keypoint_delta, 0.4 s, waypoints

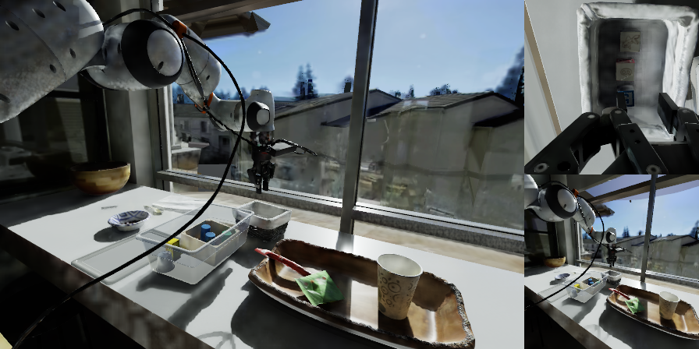R 6 266 919, 3 100 6, -62 6 -78, 36. Camera 435, 0 22 97, 100 -2 0

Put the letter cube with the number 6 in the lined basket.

done
